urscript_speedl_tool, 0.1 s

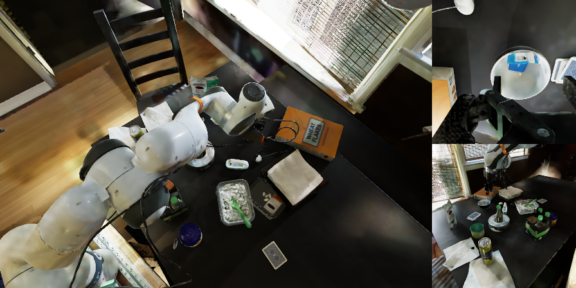R 126 901 538, 5 97 22, -94 -3 34, 73. Camera 1065, -1 89 45, 100 1 0

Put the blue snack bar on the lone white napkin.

speedl(in_tool([-0.001, 0.001, 0.027, 0.00, 0.00, 0.00]), a=5)
rq_move(42)
